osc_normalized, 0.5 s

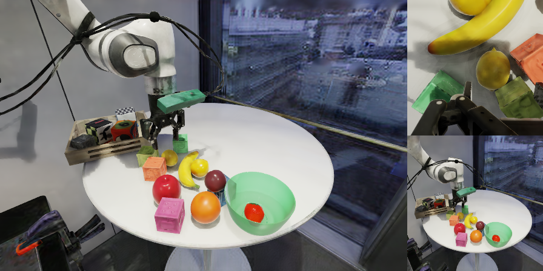R 528 42 83, -2 1 -100, -100 -2 2, 77. Camera 253 -419 400, 60 63 -48, 72 -69 -1

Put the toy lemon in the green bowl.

[0.002, 0.001, 0.002, -0.003, -0.005, -0.001, -0.72]
